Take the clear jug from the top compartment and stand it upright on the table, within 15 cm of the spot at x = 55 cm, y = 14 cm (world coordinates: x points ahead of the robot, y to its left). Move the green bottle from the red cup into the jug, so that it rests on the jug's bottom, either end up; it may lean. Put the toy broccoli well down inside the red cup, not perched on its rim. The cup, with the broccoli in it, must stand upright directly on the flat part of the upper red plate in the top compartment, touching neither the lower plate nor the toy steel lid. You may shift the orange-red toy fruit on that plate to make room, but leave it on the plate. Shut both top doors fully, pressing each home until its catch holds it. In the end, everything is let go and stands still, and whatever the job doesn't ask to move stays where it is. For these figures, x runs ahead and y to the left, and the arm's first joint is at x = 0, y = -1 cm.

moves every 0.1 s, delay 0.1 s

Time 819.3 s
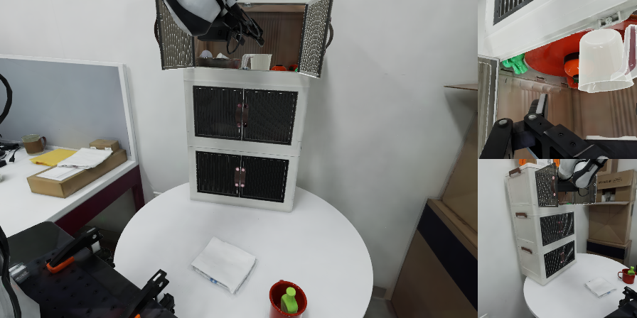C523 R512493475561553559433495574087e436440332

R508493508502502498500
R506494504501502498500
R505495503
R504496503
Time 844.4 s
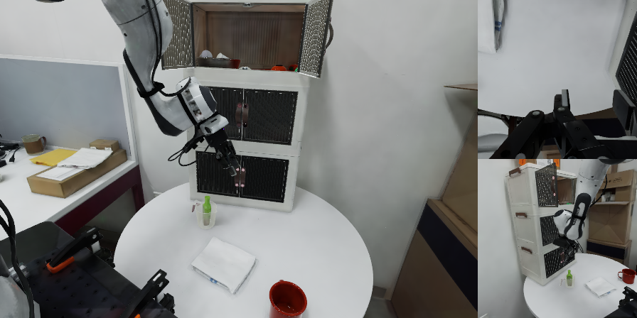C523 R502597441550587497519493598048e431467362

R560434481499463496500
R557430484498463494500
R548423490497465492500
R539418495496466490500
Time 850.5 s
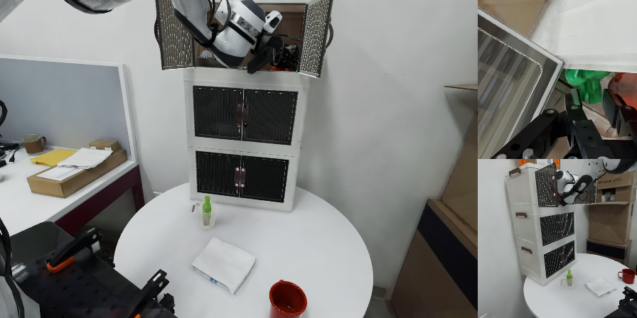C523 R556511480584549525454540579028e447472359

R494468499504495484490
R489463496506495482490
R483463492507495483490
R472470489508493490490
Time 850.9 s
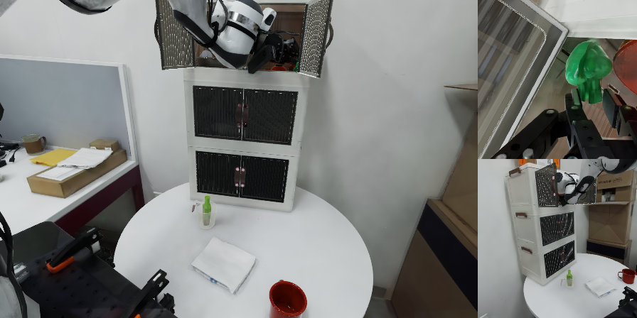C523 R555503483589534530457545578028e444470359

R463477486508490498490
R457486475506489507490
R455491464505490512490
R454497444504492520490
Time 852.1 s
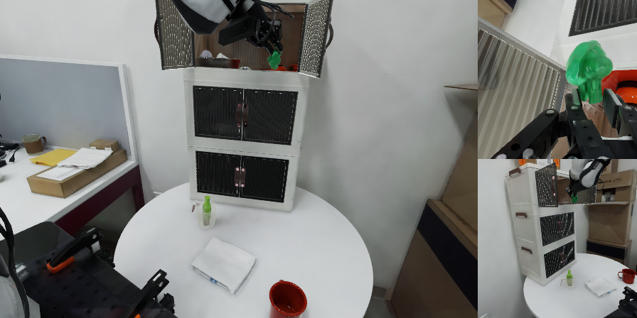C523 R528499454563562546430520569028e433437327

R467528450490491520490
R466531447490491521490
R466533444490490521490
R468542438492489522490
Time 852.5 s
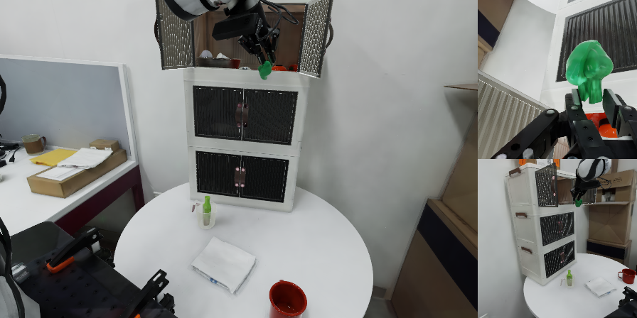C523 R520509442542580543420509560028e431433319

R470549434494489522490
R475556434498490519490
R479559436501491516490
R484558442504493512490
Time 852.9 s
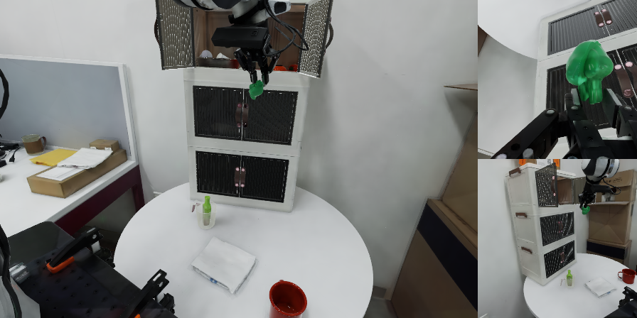C523 R514523428521588542414496551028e431432314

R489555446506495509490
R495550451508496505490
R501547454508497502490
R506547455507498500490
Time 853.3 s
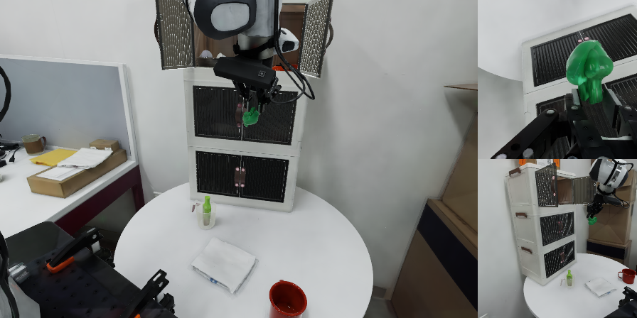C523 R511540416506587549411482542028e432432313

R509547455507498499490
R512549455506498498490
R513550454506497498490
R514552452506496498490
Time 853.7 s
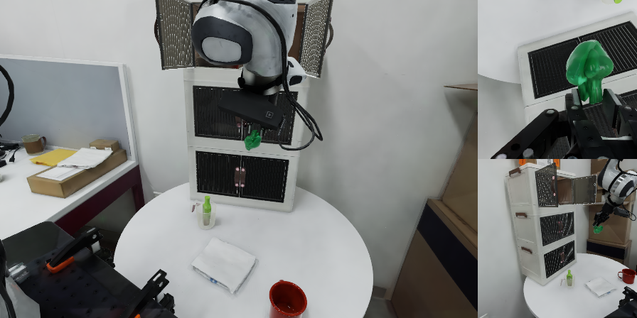C523 R512553406503582557409479536028e435433316

R515553451507496498490
R517557447508495497490
R518561445509495497490
R520567441509494496490
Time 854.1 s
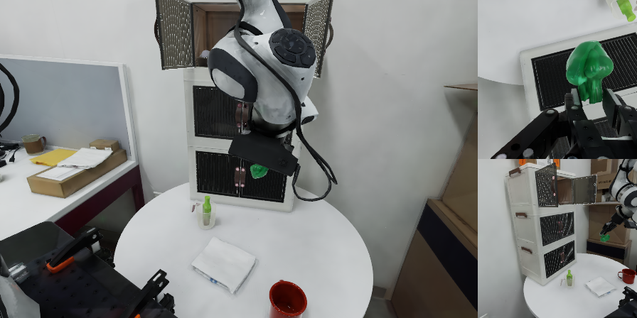C523 R517569395501576565406478527028e444437320

R523571439510494495490
R526574439510494494490
R528576439511494494490
R528578439510493494490
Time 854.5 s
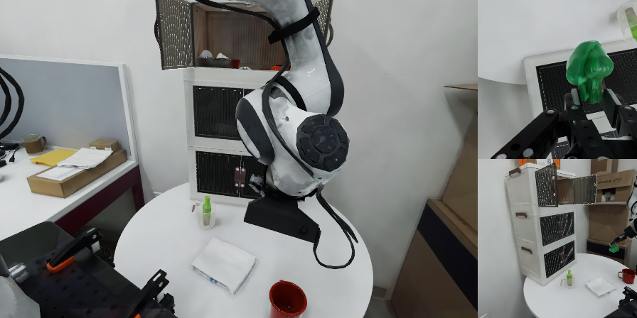C523 R522588379499566575403480516028e459447324

R527579440510493494490
R525573445509493495490e563572488
R523567450508494496490e554570483
R517551462505495497490
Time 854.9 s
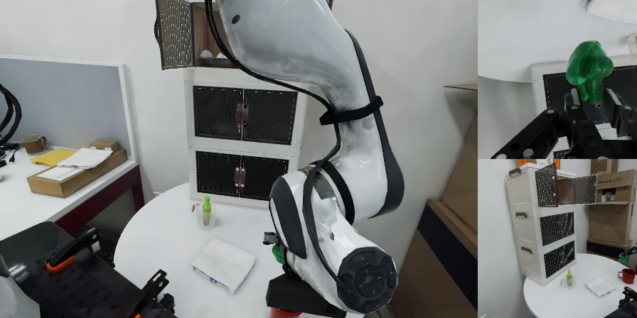C523 R530608363497556583401486506028e478465323

R510538472503495499490
R503522484501496501490
R499510491499497502490
R496504493498498502490
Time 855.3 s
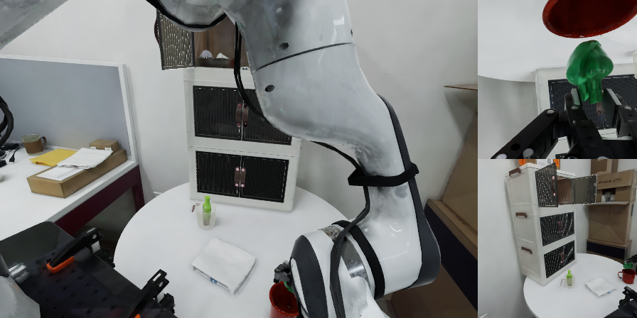C523 R535619356497551586401489503028e487479319

R494500492497499502490
R493500490497499503490
R492501488497499503490
R494500489497500503490
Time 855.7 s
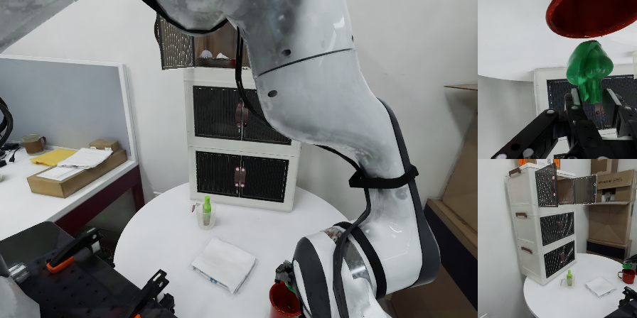C523 R535620357495551586401490501028e488480319

R496500490497501503490
R497499493498501502490
R498498496
R499497499
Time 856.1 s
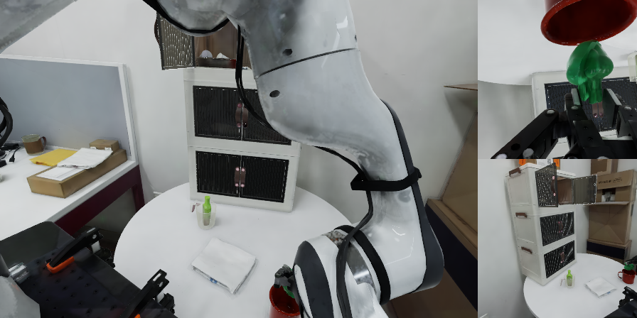C523 R534621354494552585401488501028e488480319

R499497501
R500497501
R500498501
hold
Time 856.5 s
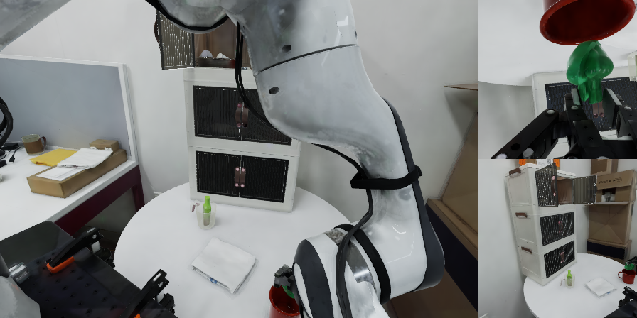C523 R534620354494552585401487501028e487479319

hold
R499501501
R499501501
R499501501
R500501501
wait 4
R500507500
R500513500
R499525500
R499535500
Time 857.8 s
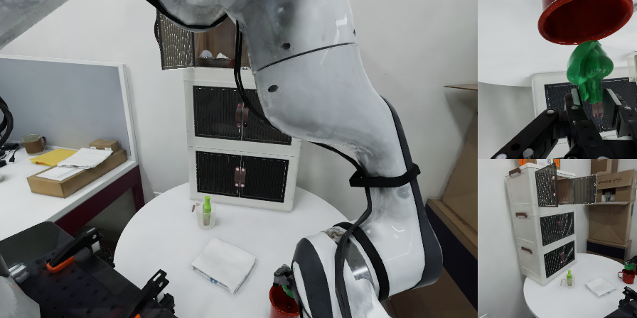C523 R533620354494553585401487501028e487480319

R501543501
R503548502
R506544502502501498490
R508539501502502497490
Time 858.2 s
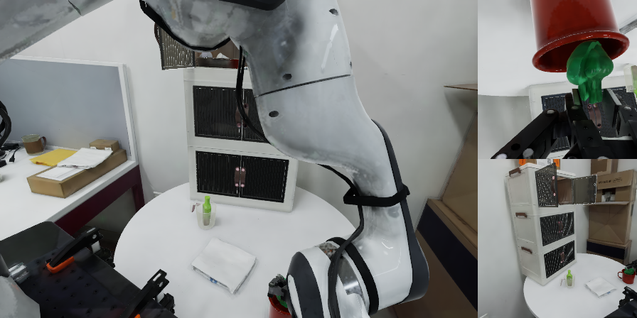C523 R531629354492554584401485500028e489486320

R509527501502502497490
R510517501502502497490
R510510502502502497514
R510507502503502497508
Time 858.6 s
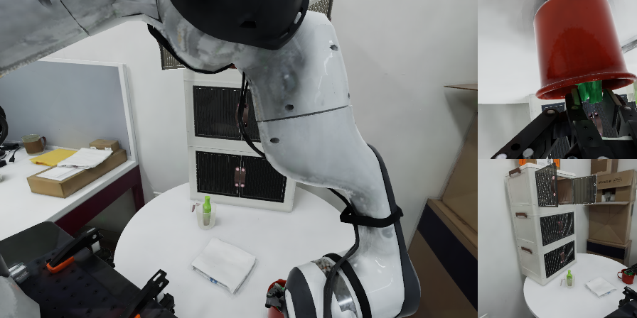C523 R530636353492555583401485500028e491492320

R509506502503502497508
R508507502503502497500
R506507501502501498500
R503505500
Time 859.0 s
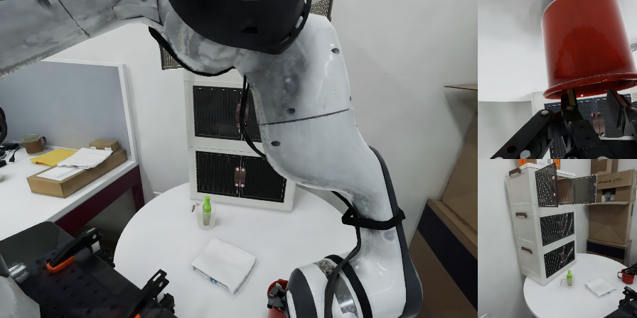C523 R532637354494554584401486501036e491493319

R502503500
hold
R500498502
R499497501
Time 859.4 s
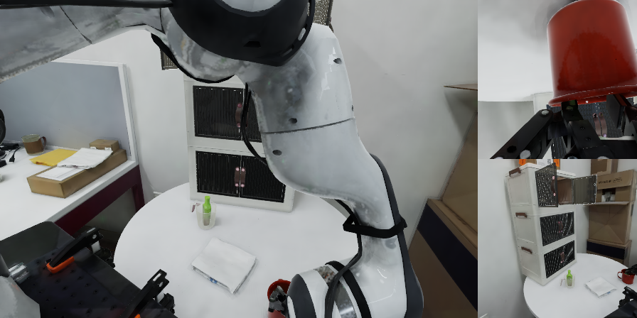C523 R533638354495553584401487502036e492495319

R499497501
R498497500
R498498500
R499498500
R499498500
R499498499
R499498499
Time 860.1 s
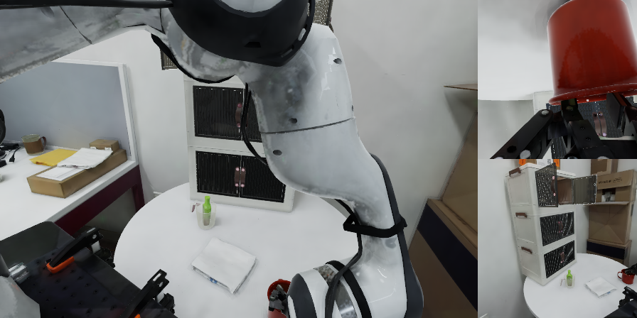C523 R533638354494553585401487501036e492495319

R499499499
R499499499
R499499499
R499499499
R499499499
R499499499
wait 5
R499493501
R499488500
R504481500500500502500
R508477499500500505500
R516482497499500510500
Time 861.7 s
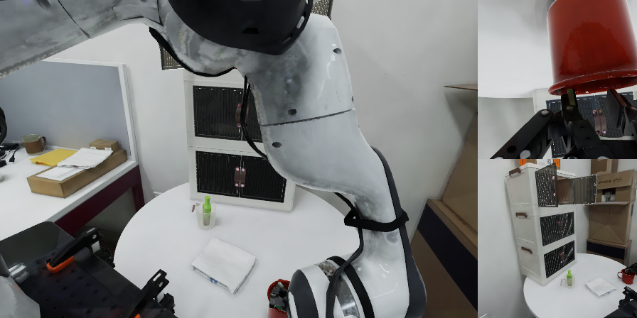C523 R533635354495552585401487501036e491492319

R523490495498499515500
R524504495498499515494
R523516496499499514494
R515528497499499510500
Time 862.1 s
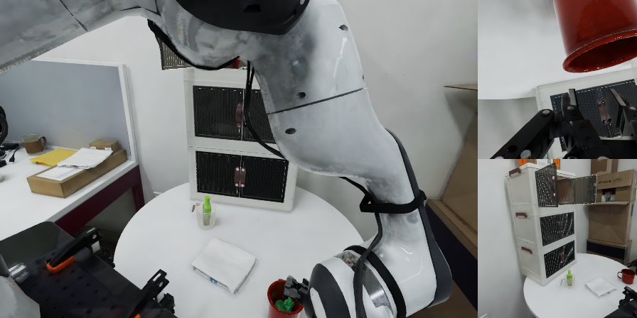C523 R539629353489553584403476502032e491491318

R507537497500499507500
R503537497500499505500
R501534498501499503500
R503524500
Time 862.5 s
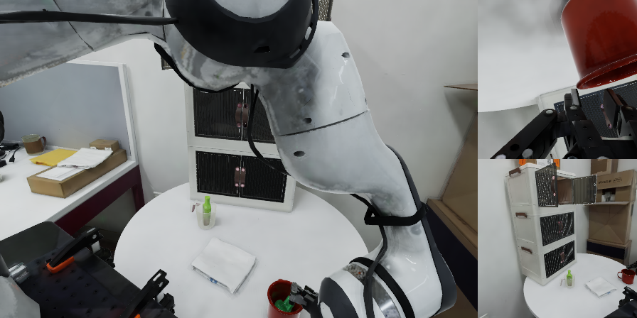C523 R540637352485553583405470502030e493498318

R505516501
R507511502
R507508502
R506507501501500501470
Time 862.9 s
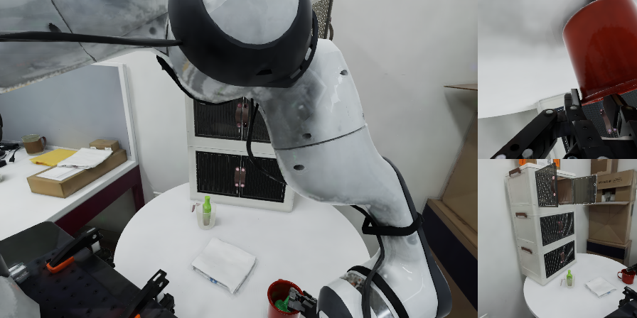C523 R540639352485553583405470502030e493501318

R504507501501500502470
R502506500501500501473
R501504500501500501483
R500502500500499500491
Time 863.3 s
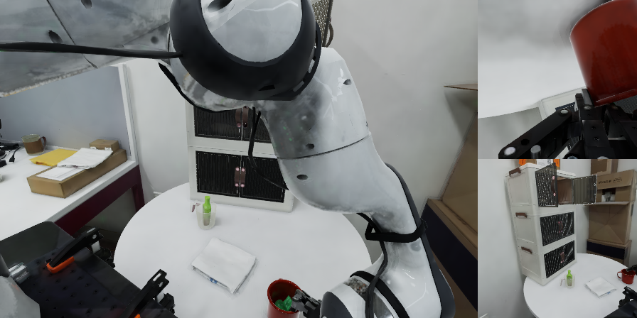C523 R542640353485551585405469502009e494504316

R499502500499499500491
R499502500498500500491
R499502500
R499502500
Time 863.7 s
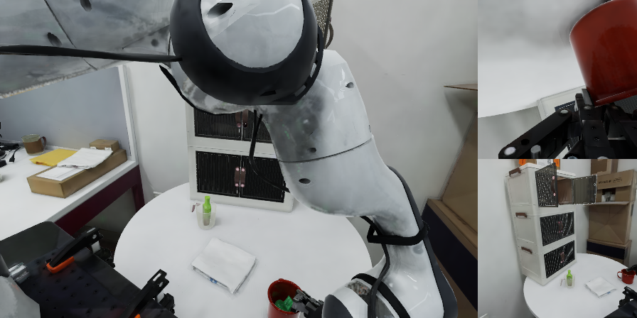C523 R542640353484551585405468501009e494504315

R499502500
R499502500
R499502500
R499502500
R499502500
R499502500
R499502500
R499502500
R499502500
R499502500
R499502500
R499502500
R499502500
R499502500
R499502500
R499495500
R499488500
R499469502
R498450503
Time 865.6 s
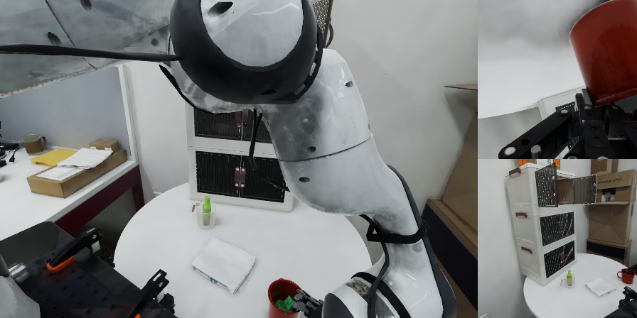C523 R542640353484552584405468502009e494503316

R496429514499503500492
R494415524499505501492
R489409540499508502492
R485409552499511502492
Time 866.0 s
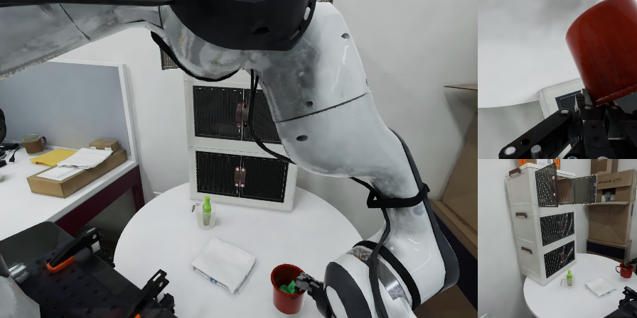C523 R543627358486553583405468504008e491491319

R482412560499514502492
R480415563499515502492
R479416563499515503492
R480416560499515503492
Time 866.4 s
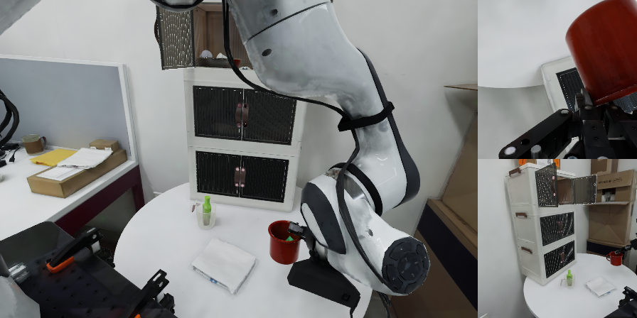C523 R542606377494556582407467515008e480471327

R483415557500516503492
R484414555501516502492
R485413552501515502492
R485412550502514502492
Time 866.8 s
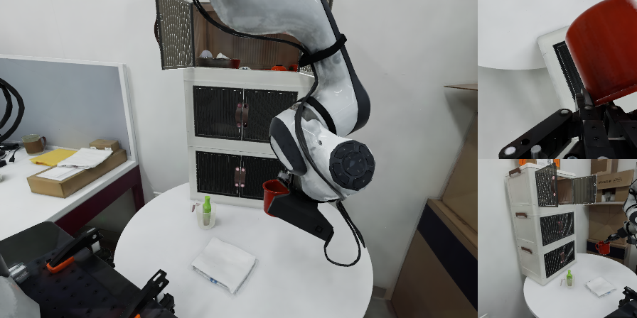C523 R539585397504559580410467529008e465455330

R486411546502514501492
R487410544503513501492
R488408539503512501492
R489407536504512500492
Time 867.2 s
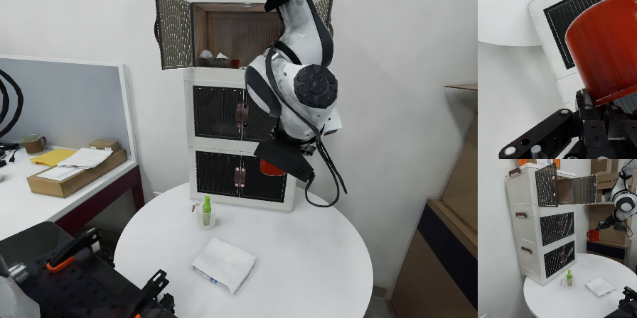C523 R536559415515560578415467542008e451444327

R491405531504511499492
R492405529504509499492
R494404524504508498492
R496403521504507498492
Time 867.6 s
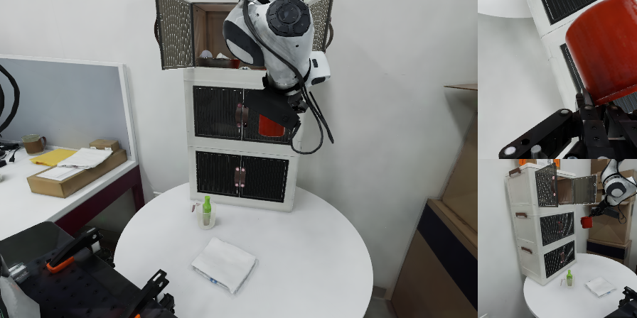C523 R535532426525558577420468550008e441437322

R496404519504507497492
R496405519505506497492
R493413525505505498492
R491422531504505498492
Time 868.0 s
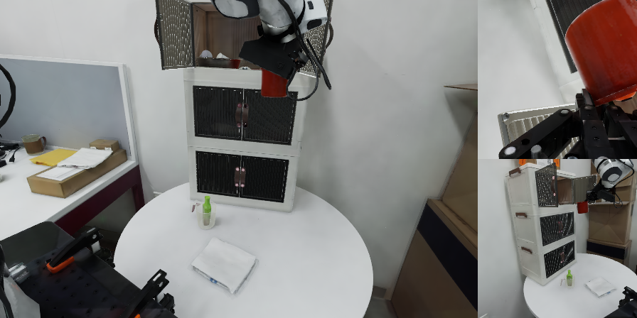C523 R535508433532555577422469554008e435433318

R487443542503504499492
R485461551502503500492
R483481560
R486494566
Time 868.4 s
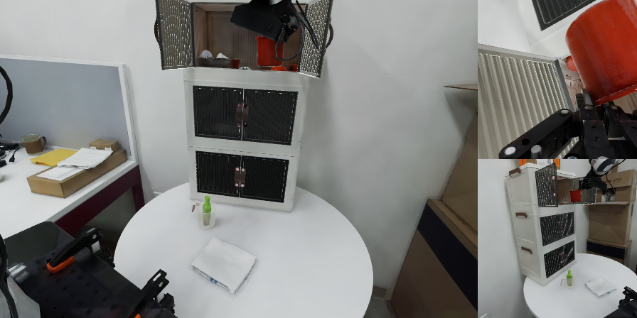C523 R530489445536552577423469556008e432433318

R494502568
R502505568
R511505565
R517504562
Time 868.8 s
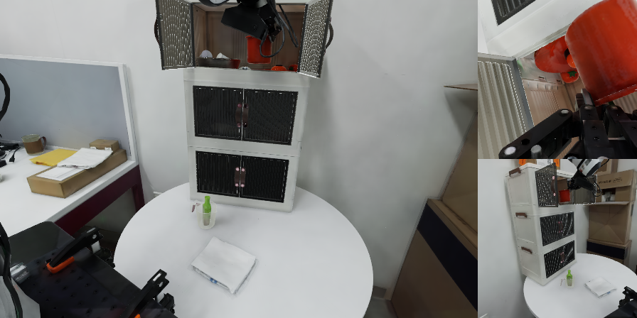C523 R524489464535552577424469556008e434438329

R520506557
R518508554
R516513548
R514516544
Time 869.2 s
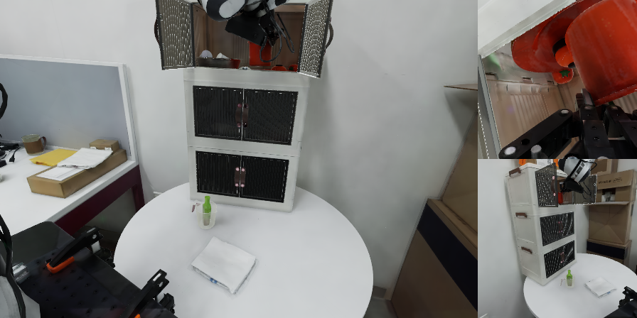C523 R527491480537552577424468557008e437447342

R513517538
R512517534
R511515529
R510514525
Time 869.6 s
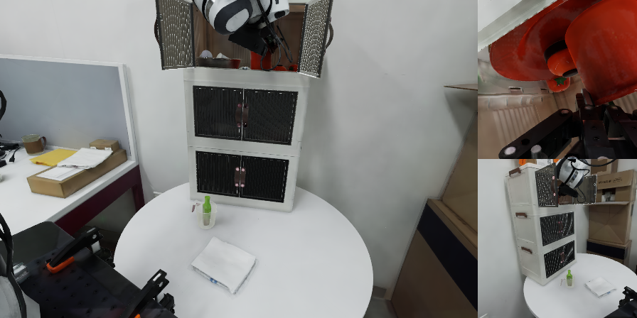C523 R529497491537551577424468557008e439456351

R508513518
R507513512
R506508507
R505504503
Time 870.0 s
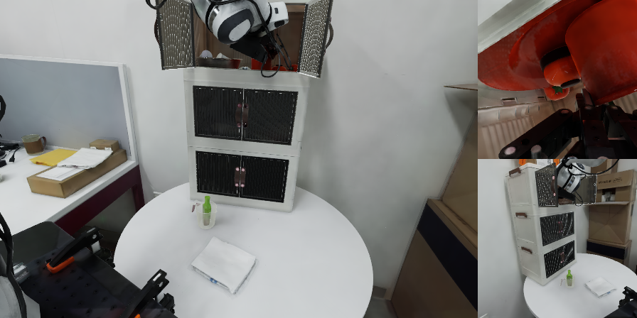C523 R530501496537551578424468557008e441462356

R505504501
R505504500
R505504499
R505504499e506501498
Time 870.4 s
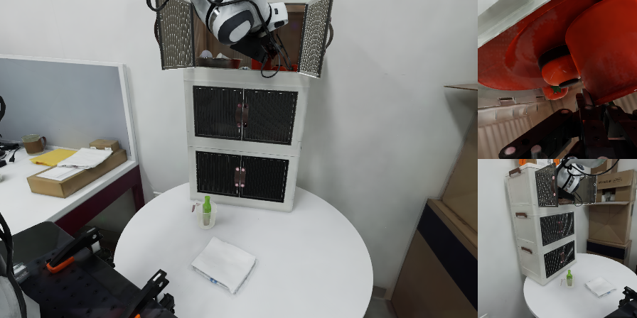C523 R530501497537551578424468557008e441463356

R504504498
R503504498
R501504499
R500504500
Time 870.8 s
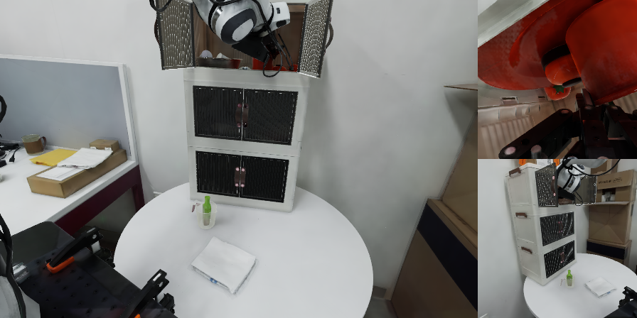C523 R532501496537552577424468557008e442463356

R499504500
R499504500
R498504500
R498504500
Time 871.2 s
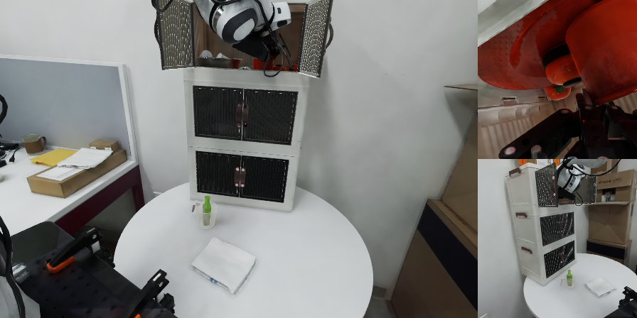C523 R532501497536552577424468557008e443463356

R498504500
R498504500
R498504500
R498504500
R498504500499500500521
R498504500499500500521
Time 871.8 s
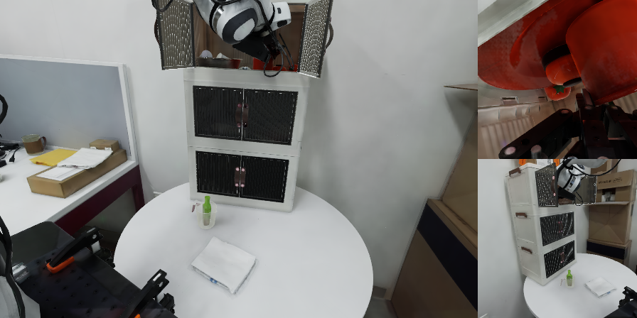C523 R532502497536552577424469557008e443463356

R499503500500500500520
R500495500501500500510
R501488499
R501487499
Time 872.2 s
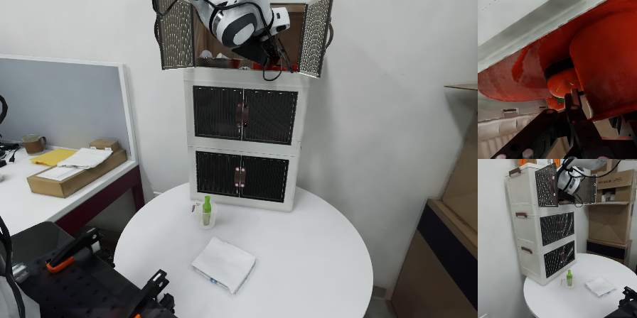C523 R531506497536554577424469557029e443464356

R501488499
R501489498
R501493498
R501497498
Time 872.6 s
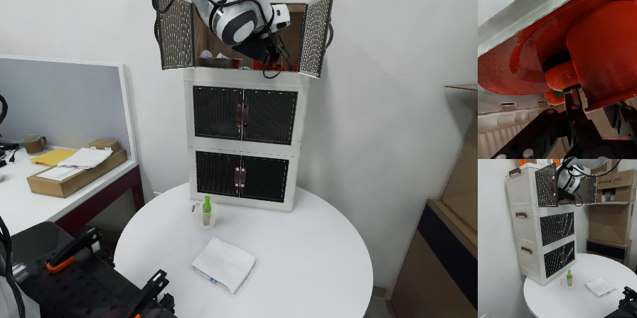C523 R531503497536553577424469557029e443464356

hold
R500502499
R499497496
R498491493
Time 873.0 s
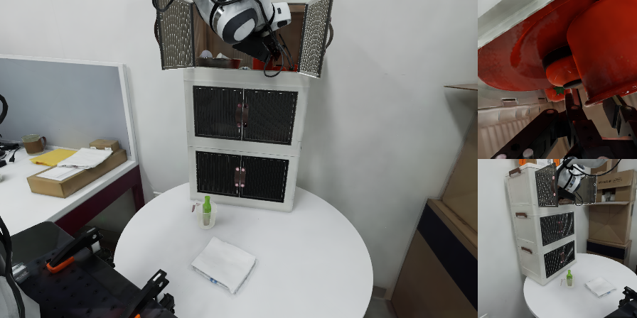C523 R532502496536552577424469557029e443463355

R494484482
R489479472
R479480456
R469483444
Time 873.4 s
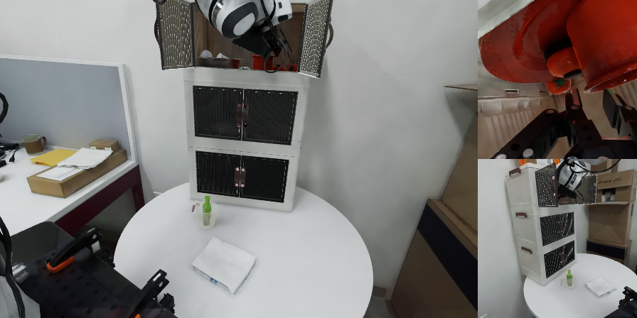C523 R531497493537552578424468557029e442459352

R454490436498496499500
R443497430496494498500
R431505429494489496494
R424510429492486494494
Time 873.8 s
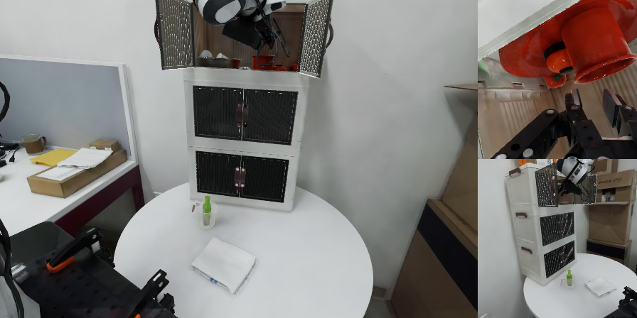C523 R521493480535551579422469554028e436445340

R420514431491483492491
R419516432490482491495
R420517433491482491492
R421517435491481491500
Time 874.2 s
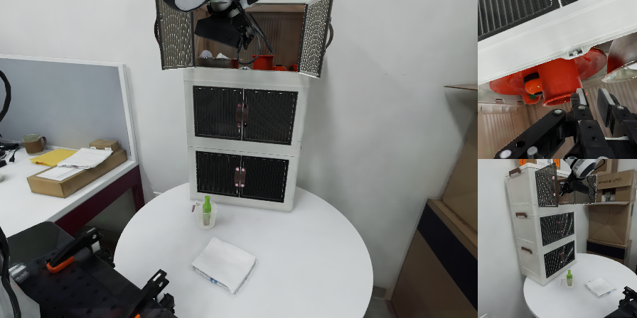C523 R495497462524555580411479541016e427433320

R422516436491481491492
R422515437492481492500
R421515438492481492492
R420514439492480492500
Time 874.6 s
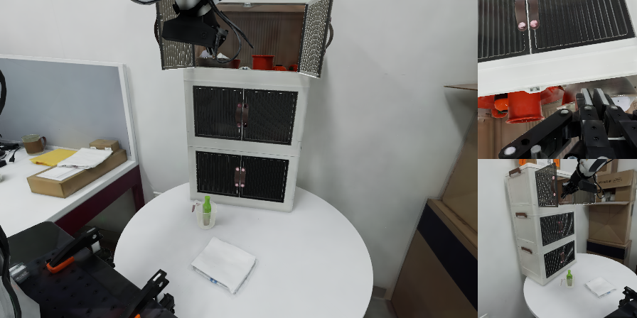C523 R475501448515560579404489527008e418429305

R420513445493482493493
R420511451494483493500
R424509469495488494500
R428507485497492496500
